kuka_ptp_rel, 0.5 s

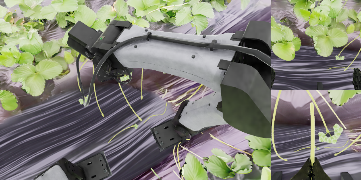R joints 36 83 56 -50 11 40, 250 -52 592, 29 -4 -96, -12 -99 1, 2. L joints 12 78 98 -84 6 10, 278 234 806, 46 0 -89, 1 -100 1, 94. Camera -8 -16 1127, 30 -12 -95, -41 -91 -1

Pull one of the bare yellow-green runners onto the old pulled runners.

R: PTP_REL {A1 -12.85, A2 -3.11, A3 0.22, A4 -5.78, A5 -0.75, A6 5.13}
R: GRIP(0.0)
